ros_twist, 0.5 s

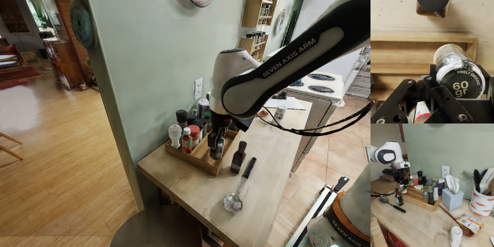R 403 116 115, 0 0 -100, -37 93 0, 55. Camera 105 481 533, 67 -48 -57, -58 -81 0

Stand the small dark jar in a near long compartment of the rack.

twist: {linear: {x: 0.000, y: -0.001, z: -0.026}, angular: {x: 0.00, y: 0.00, z: 0.00}}
gripper: {position: 0.014}
